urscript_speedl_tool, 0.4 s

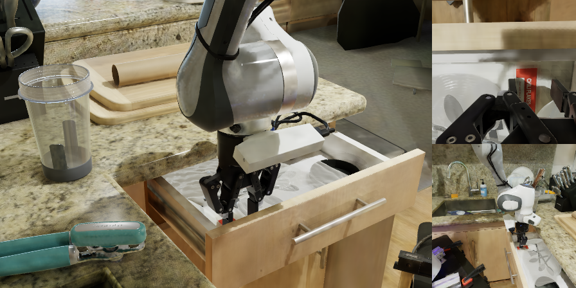R 40 512 723, 1 100 -2, -85 -1 -53, 46. Camera 590, 0 46 89, 100 0 0

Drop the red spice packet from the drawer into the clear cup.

speedl(in_tool([0.000, -0.001, 0.018, 0.00, 0.00, 0.00]), a=5)
rq_move(122)
